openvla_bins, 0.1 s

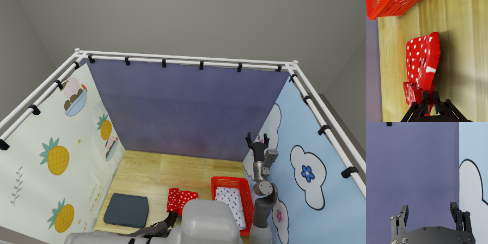R 373 66 902, 8 -90 42, 100 7 -4, 72. L -41 568 1096, 46 1 89, -7 100 3, 9. Camera 1283, 2 -68 -73

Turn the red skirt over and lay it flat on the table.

128 128 128 128 128 128 255 128 132 126 136 129 127 0
